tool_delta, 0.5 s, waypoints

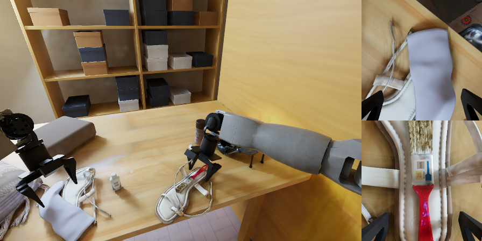R 72 512 504, -29 92 -27, -69 0 73, 80. L -348 429 349, 36 91 -22, -54 1 -84, 89. Base. Camera 530, 0 49 87, 100 0 0

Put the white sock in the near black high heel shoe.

R524500444499502501499 L488507492496500502501 B500500500
